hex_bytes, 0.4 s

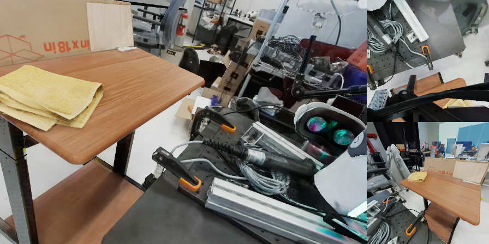R 39 -86 302, 20 96 -21, -71 0 -71, 89. Camera 272, 15 52 84, 96 -28 0

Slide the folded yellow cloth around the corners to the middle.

4D58CA8CB809752677000
